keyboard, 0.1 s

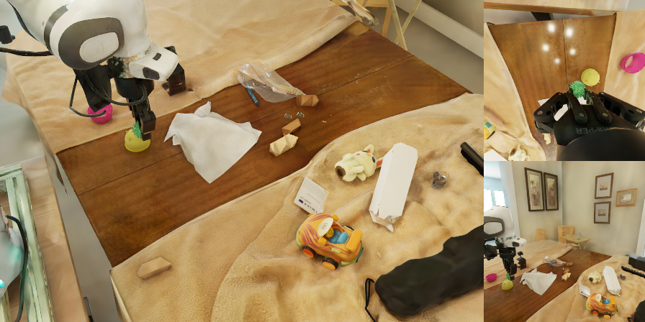R -210 688 752, -1 100 1, -46 -1 89, 27. Camera 777, 0 72 69, 100 0 0

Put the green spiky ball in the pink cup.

> a8 w8 x27
